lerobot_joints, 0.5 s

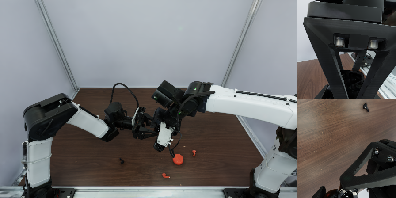R joints 62 97 90 -57 2 -104, 195 -40 190, 24 37 -90, 19 89 42, 58. L joints -48 115 52 70 60 -2, 200 -32 184, -29 -95 6, -95 29 -6, 50. Camera -173 -3 655, 77 1 -64, 0 -100 -1
{"right_j1.pos": 62.5, "right_j2.pos": 97.0, "right_j3.pos": 89.7, "right_j4.pos": -56.7, "right_j5.pos": 1.7, "right_j6.pos": -104.3, "right_grip.pos": 61, "left_j1.pos": -47.5, "left_j2.pos": 115.3, "left_j3.pos": 51.7, "left_j4.pos": 70.4, "left_j5.pos": 59.6, "left_j6.pos": -2.3, "left_grip.pos": 52}

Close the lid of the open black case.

{"right_j1.pos": 62.4, "right_j2.pos": 97.6, "right_j3.pos": 96.6, "right_j4.pos": -61.5, "right_j5.pos": 0.8, "right_j6.pos": -103.3, "right_grip.pos": 61, "left_j1.pos": -47.5, "left_j2.pos": 115.6, "left_j3.pos": 51.6, "left_j4.pos": 70.1, "left_j5.pos": 59.6, "left_j6.pos": -2.2, "left_grip.pos": 41}
